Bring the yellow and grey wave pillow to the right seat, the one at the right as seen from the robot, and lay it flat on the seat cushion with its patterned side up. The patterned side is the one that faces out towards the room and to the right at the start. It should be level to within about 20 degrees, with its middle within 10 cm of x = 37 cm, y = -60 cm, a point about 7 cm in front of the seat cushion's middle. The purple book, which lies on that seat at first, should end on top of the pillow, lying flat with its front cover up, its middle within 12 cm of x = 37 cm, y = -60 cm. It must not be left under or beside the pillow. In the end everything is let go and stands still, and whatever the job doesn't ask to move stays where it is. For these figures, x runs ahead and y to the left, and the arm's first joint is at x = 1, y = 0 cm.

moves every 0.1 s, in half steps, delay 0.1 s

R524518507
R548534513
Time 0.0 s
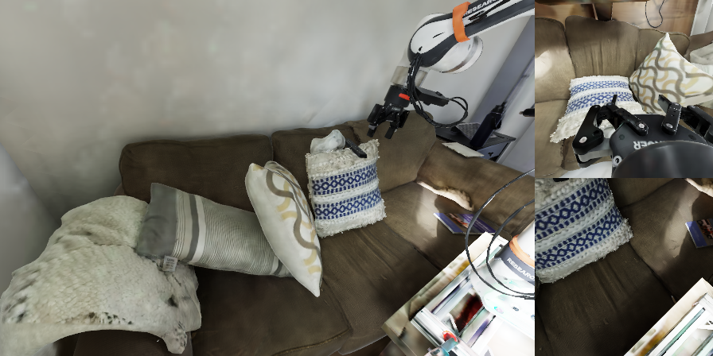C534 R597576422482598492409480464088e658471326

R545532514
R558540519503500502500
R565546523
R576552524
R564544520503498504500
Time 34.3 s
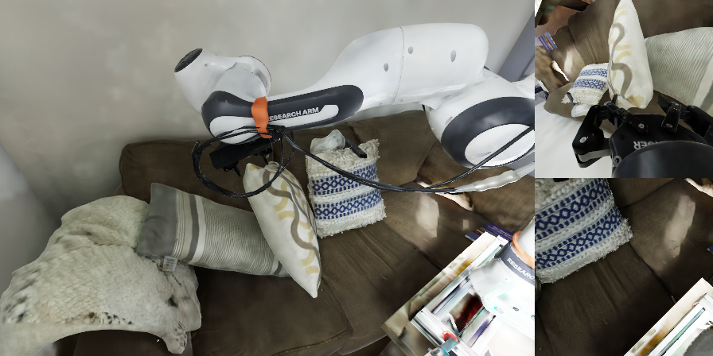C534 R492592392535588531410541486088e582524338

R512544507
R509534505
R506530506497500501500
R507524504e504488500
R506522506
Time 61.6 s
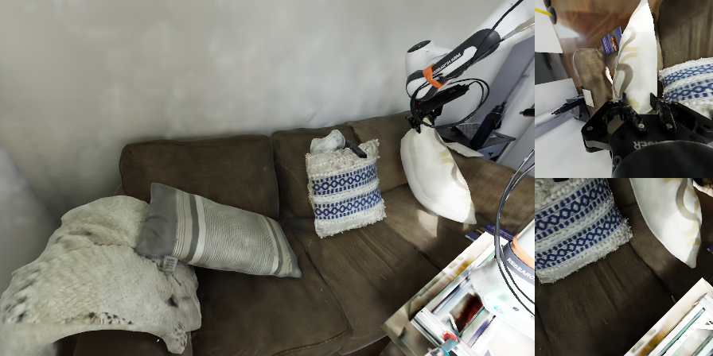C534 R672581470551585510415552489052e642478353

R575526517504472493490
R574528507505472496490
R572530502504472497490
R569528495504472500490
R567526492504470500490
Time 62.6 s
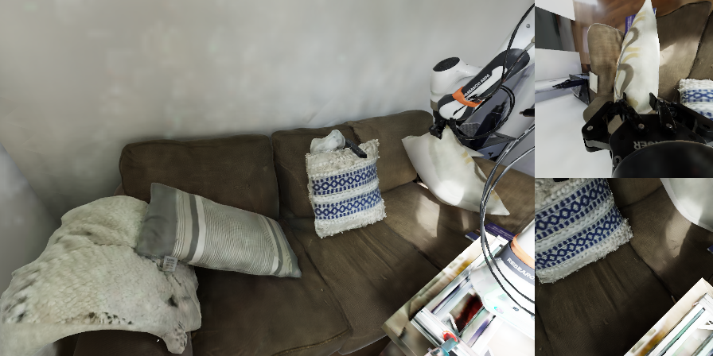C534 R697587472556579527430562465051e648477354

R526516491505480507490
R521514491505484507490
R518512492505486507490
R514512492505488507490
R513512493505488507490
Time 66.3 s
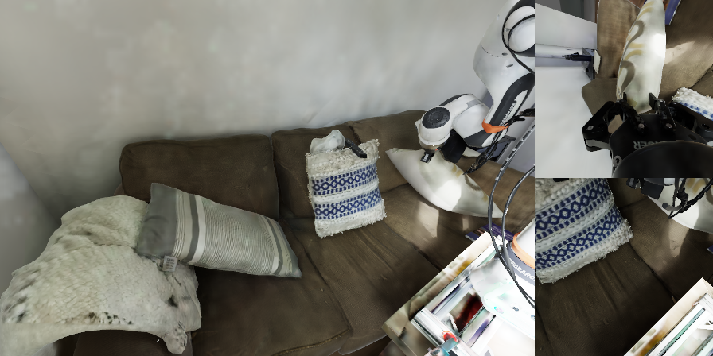C534 R683609460559561553458579455050e625485357

R500500500500500500490
R500500500500500500490
R508484502
R522484498
R521486496e519488495
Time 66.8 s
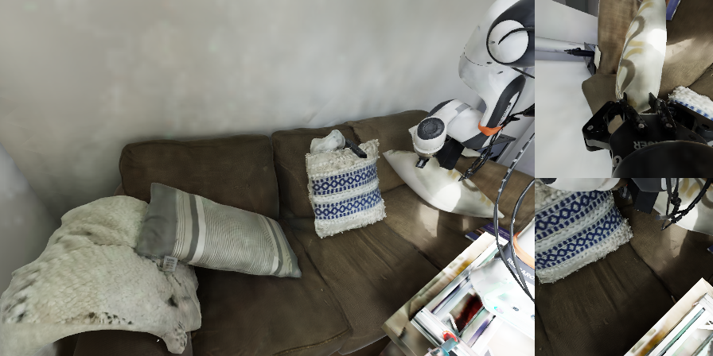C534 R679610459558560556460580455049e620488356

R518488496e516488495
R516490495
R516490495
R516492495
R516492495502506497490
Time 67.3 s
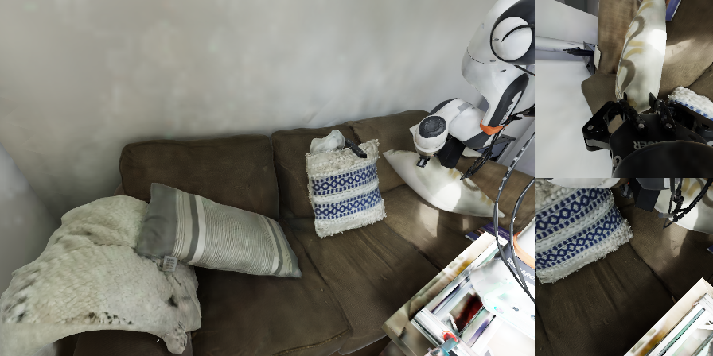C534 R679610459557560556460580454049e621487356

R516492495502506497490
R514492496
R512494500
R509494500
R506496501
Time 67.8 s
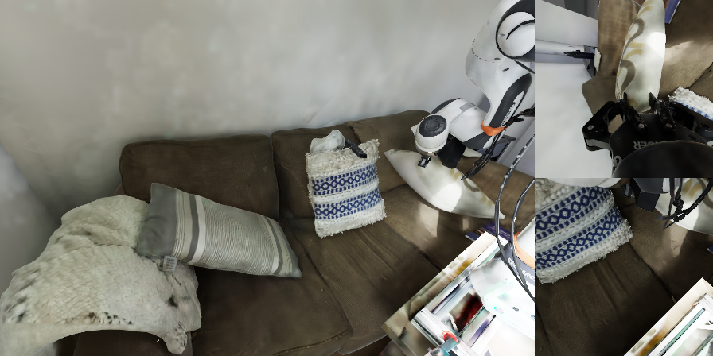C534 R680609458558560554459580456048e622486356

R505496503
R504496505
R504496505
R503496504
R502496505
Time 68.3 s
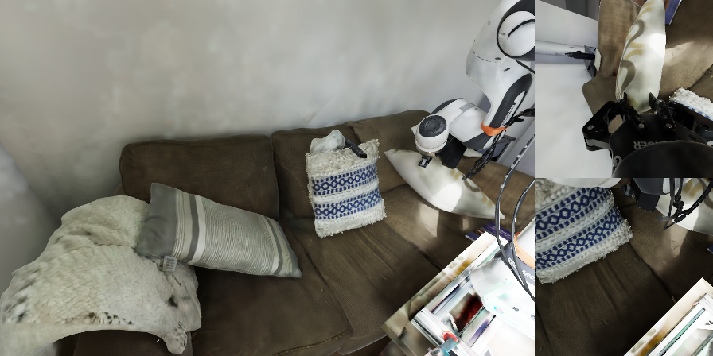C534 R681609458559560554459580456048e623486356

R500498504
R498498503
R498500503
R498500503
R498500503
R498500503
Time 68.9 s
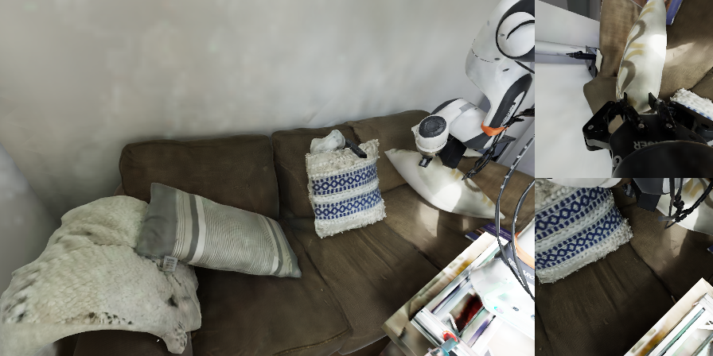C534 R681609458560559554460580456048e622486355

R498500503
R498500503
R498500503
hold
R494510490501498498490
R489520475503498495490
R485532462505498491490
R482540451505496487490
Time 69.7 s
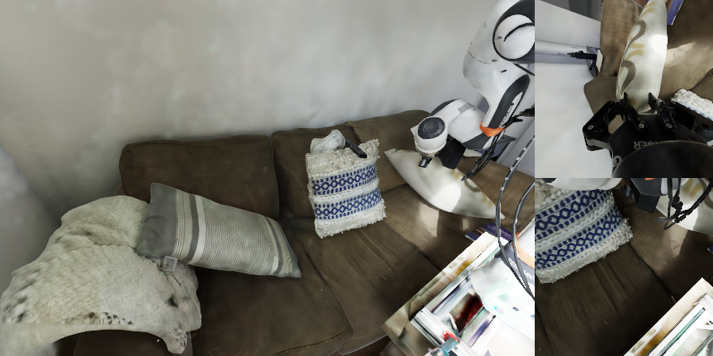C534 R681610457561557555462582457048e620487355

R483546445506496485490
R486548444506494485490
R490548444505494487490
R494548446505494487490
R498548446503496486490
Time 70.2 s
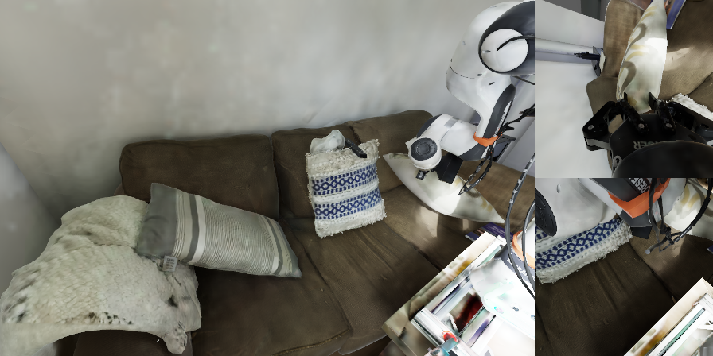C534 R677617449564551558469586459047e613491354

R502550444503496486490
R509554443503498486490e460538510
R517556441503498486490e458544513
R523560442501500487490
R531560444500502488490
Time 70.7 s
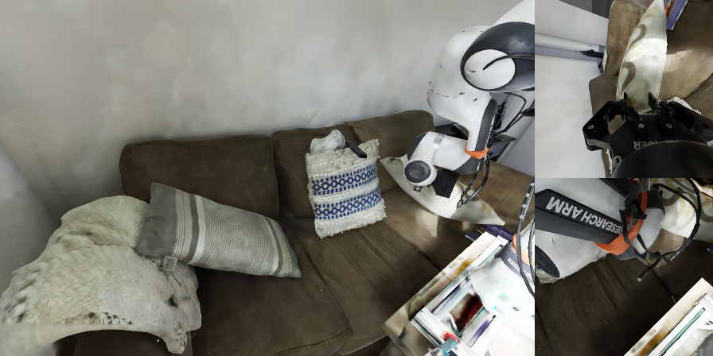C534 R674625442565542563479590461047e605498353

R535548453499504490490
R541548456499506493490
R544546458498508495490
R543544460497508496490
R542542462497508496490
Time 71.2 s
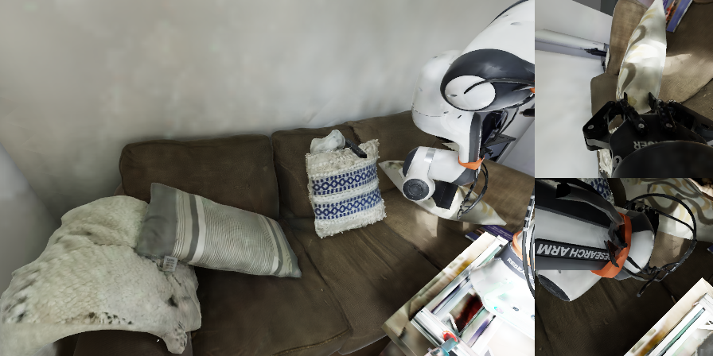C534 R674630439565538566485592463047e599505354

R540540465497510498490
R539540467497510498490
R538538469496510500490
R540540470496510500490
R541536472496510500490
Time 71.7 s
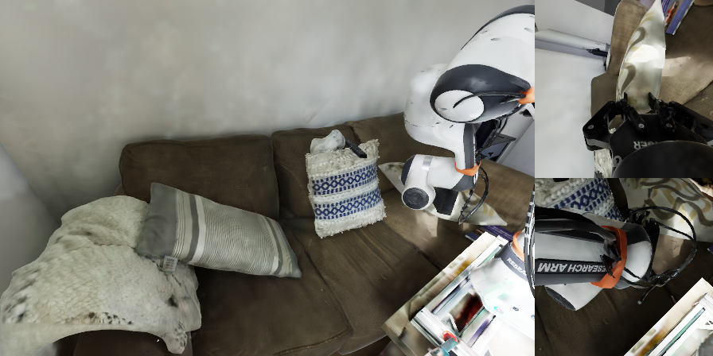C534 R675634436566535567488592463047e595510354

R542534475495510502490
R542530478495512502490
R541526480496512503490
R541526480496512503490
R540526479495512504490
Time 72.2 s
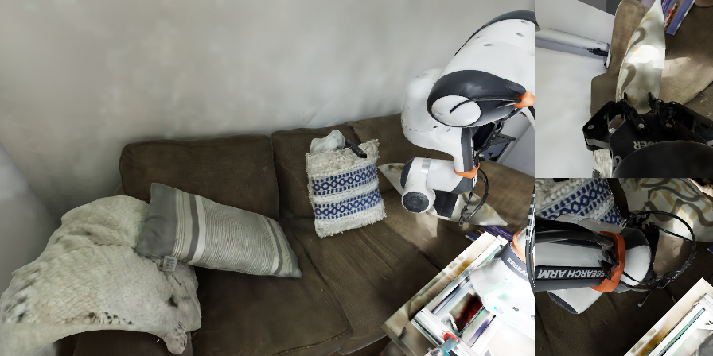C534 R675635436566534567489593464047e594511354

R540526479495512504490
R539524480495512504490
R539524480494512503490
R537524479494512503490
R541538477495510502490
R547552474494510499490
R552564472494510499490
R560572472494510499490
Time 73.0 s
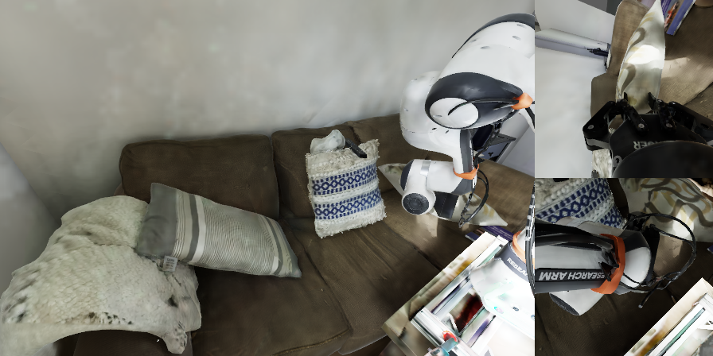C534 R675637435566533568491593464047e593514355

R567578471494512499490
R568582469491512500490
R568584469491512500490
R562582471490510501490
R559578473492508502490
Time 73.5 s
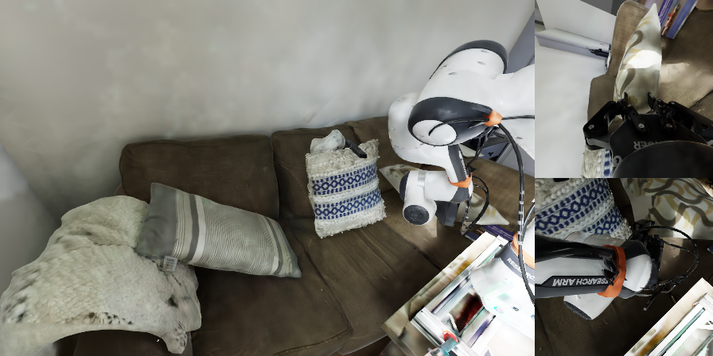C534 R682645433567530567495593464045e590524359

R555576476492508502490
R552574477492506502490
R553574479492506502490
R554572482492506502490e522556558
R554572482492506502490e524552559
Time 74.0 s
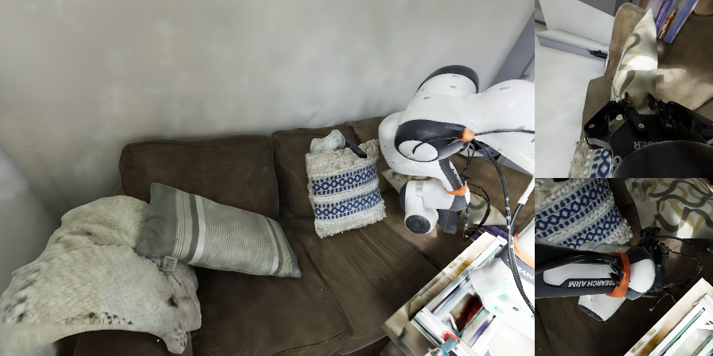C534 R687653432568528568498593463043e589535363

R543560481493506505490
R540556481493506505490
R539552480493506508490
R540552479493508508490
R541550477492508509490
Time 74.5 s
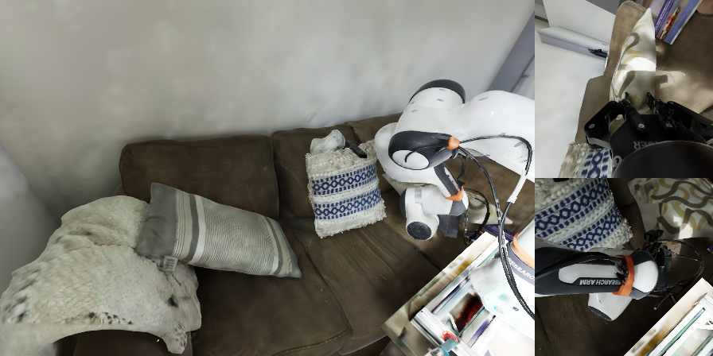C534 R690657434568526569502593463042e589541367

R542550475492510509490
R544550474492510509490
R544552474492510509490
R545552473492510509490
R545552473492512509490
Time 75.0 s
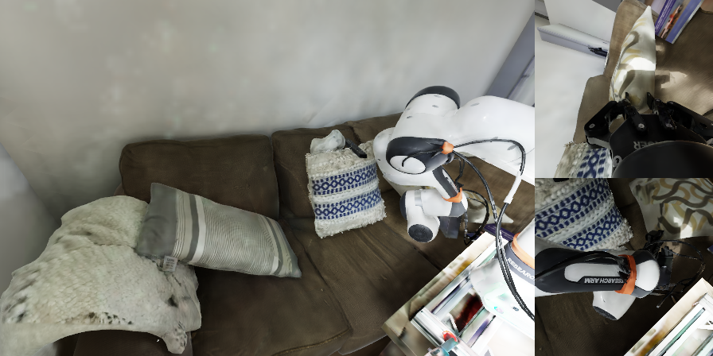C534 R692659435567526570503593463041e590544368

R542548471494512510490
R538544469493512512490
R537540468493512512490
R533538466493512512490
R533536466491512511490
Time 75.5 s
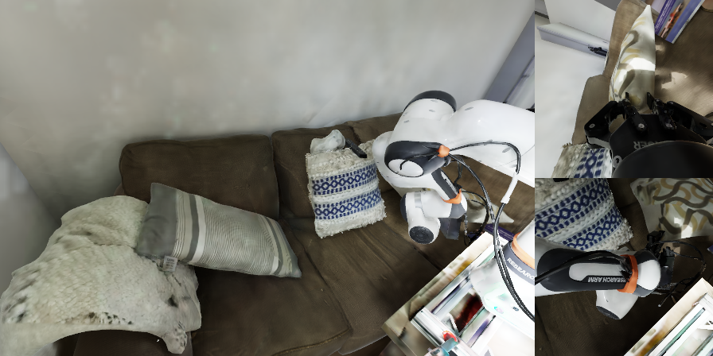C534 R693661435567525570504593463041e590547369

R532536468491514511490
R532536468492514509490
R533536466492514509490
R528510479495508504534
R521484491499504497534
R521484491499504497533
R519488487498504499526
